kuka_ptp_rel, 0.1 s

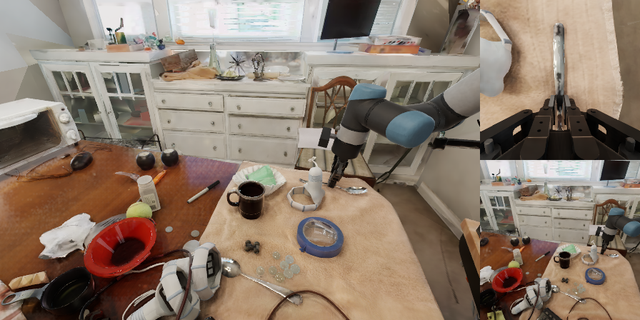R joints -218 -70 124 -148 -86 -46, 477 -186 28, 9 1 -100, 14 -99 0, 10. Camera 437 448 451, 45 -73 -52, -85 -52 -1

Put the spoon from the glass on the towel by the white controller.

PTP_REL {A1 -0.02, A2 0.04, A3 0.03, A4 -0.09, A5 0.00, A6 -0.02}
GRIP(0.1)
